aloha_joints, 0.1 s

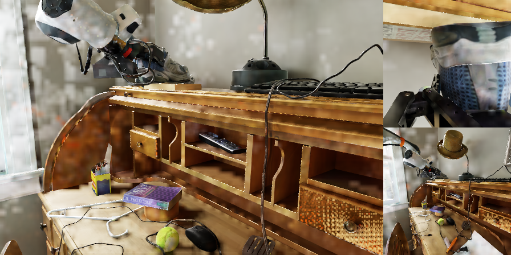R joints 4 18 -5 -91 98 168 -101, 830 -47 500, 94 16 -31, -17 99 -1, 71. Camera 236 -655 453, 78 59 -18, 61 -80 1
[0.062, 0.320, -0.093, -1.591, 1.717, 2.930, -1.756, 0.85]

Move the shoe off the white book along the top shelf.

[0.062, 0.349, -0.096, -1.558, 1.658, 2.927, -1.692, 0.38]
